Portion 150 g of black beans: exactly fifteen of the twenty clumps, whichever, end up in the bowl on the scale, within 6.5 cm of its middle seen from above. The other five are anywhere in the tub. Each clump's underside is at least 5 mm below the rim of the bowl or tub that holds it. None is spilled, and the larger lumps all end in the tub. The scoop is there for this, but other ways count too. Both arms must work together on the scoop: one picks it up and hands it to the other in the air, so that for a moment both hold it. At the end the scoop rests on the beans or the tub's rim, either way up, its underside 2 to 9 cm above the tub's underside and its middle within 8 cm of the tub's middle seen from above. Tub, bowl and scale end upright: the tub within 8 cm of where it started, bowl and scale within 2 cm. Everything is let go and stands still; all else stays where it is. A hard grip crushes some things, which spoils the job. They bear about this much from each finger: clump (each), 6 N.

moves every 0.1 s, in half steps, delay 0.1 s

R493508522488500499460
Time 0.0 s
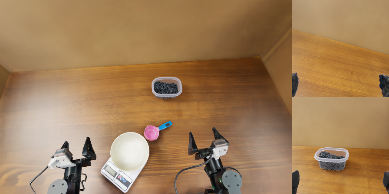C562 R551668301482498598598500518089 L429673294490508599596475512090

R484514543476502499460
R479522559464504498469
R483498563468508498487
R488476567476510499494
R488474569476512499500
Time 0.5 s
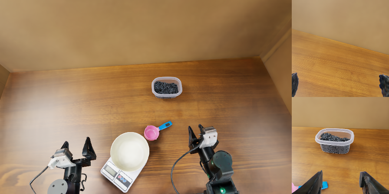C562 R546677311481526595598502519038 L429673294490508599596475512090

R486478571476510501500
R484480573476510501500
R482484573474510503500
R478482573474508503500
R476480575476508503500
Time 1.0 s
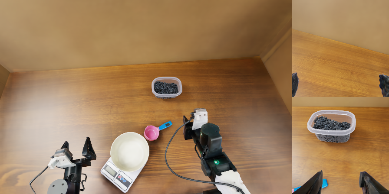C562 R543681322485549586599503516038 L429673294490508599596475512090

R474478577478508503500
R474482577476508503500
R474484577476508501500
R474484579476508501500
R472486581476508501500
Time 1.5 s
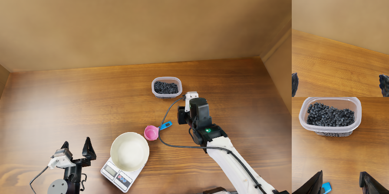C562 R539685335488570570599505512038 L429673294490508599596475512090

R472488581476508501500
R468490580476508501500
R468490580476506501500
R466492582476506503500
R466494582476506503500
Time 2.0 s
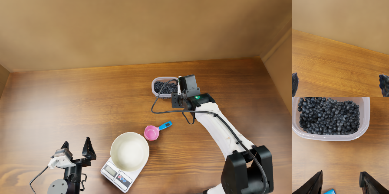C562 R535688347492586550600504508038 L429673294490508599596475512090

R462498582474506503500
R469494560486504505500
R469498554490504505500
R472498545486502505500
R471502553488502503500
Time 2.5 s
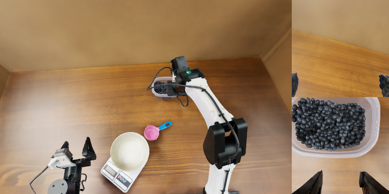C562 R531690358495595532600504504038 L429673294490508599596475512090

R476504539494502504500
R478508531
R481504525
R481506523
R481510519500502504500
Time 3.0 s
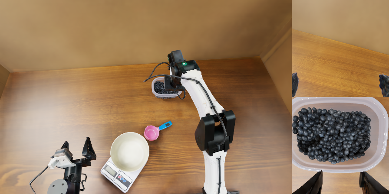C562 R530693364495596527600504503038 L429674294490508599596475512090

R481510521
R481510519
R481510519
R483506515
R483502513
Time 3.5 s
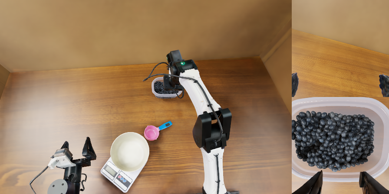C562 R529696366495597525600504503038 L429674294490508599596475512090

R483498511
R483496511
R483496511
R488498507
R492500504
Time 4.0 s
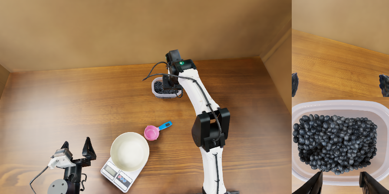C562 R527696367494596526600505503038 L429674294490508599596475512090

hold
hold
hold
R500498500502484496500
R498498502502470492500
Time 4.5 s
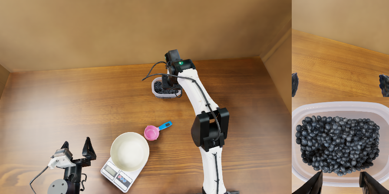C562 R527696367494596527600506503038 L429674294490508599596475512090

R498498498503456488500
R498498496501448486500
R499500490499444486500
R498500492499442486500
R499502490499442484500
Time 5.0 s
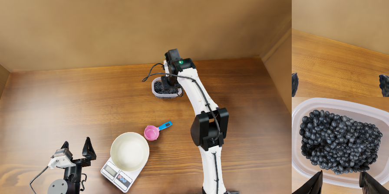C562 R526695367493597525597500526038 L429674294490508599596475512090

R498502492501442484500
R499502490499442484500
R501502490499442484500
R500502492499440486500
R501502490499440486500
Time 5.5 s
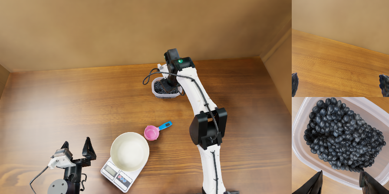C562 R526695366493597522583493555038 L429674294490508599596475512090

R501502490499440484500
R499502490499442484500
R499502490499442484500
R501502490499442484500
R503502490499442484500
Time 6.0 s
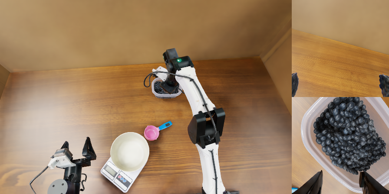C562 R525695364494598519560489579038 L429674294490508599596475512090

R505502490499442484500
R505502488499440484500
R507504488499440482500
R507504486499442482500
R509504486497442480500
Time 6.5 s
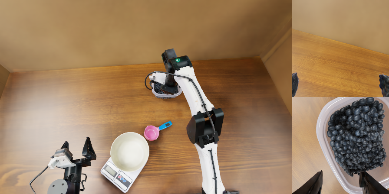C562 R524695362494599516531487594038 L429674294490508599596475512090

R511508481493444480500
R513510479493444482500
R513526483495458486500
R513536485495472488500
R513532483493484490500
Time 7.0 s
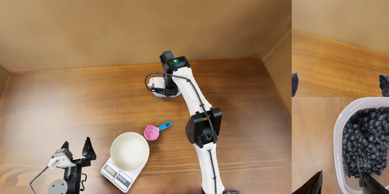C562 R525698360498599511502489599038 L429674294490508599596475512090

R510518493498490492500
R508516498502492494500
R510520497500494494500
R510518493498494494500
R510512497500494496500
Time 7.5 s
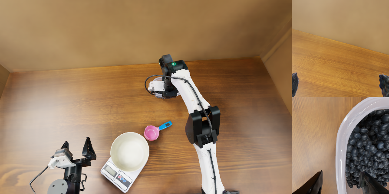C562 R525703360499599511499489599038 L429674294490508599596475512090

R510514497500496496500
R510514497500496496500
R510512499500496496500
R510510495500496496500
R510508493498496494500
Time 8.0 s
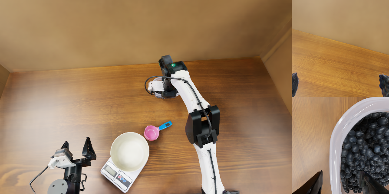C562 R524705362498599513498487599038 L429674294490508599596475512090

R513506489496496494500
R513502489498496494500
R513502491498496494500
R513502489498496494500
R510496495
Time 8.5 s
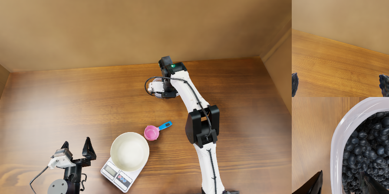C562 R524706361499599512498488599038 L429674294490508599596475512090

R506492496
R504486502
R502484504
R500482504
R500486502
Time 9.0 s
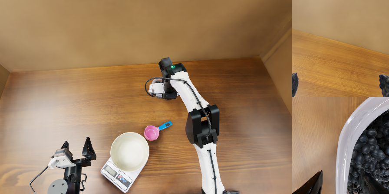C562 R525707360501599511496489599038 L429674294490508599596475512090

R500492502
hold
hold
hold
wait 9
R500506500498500500469
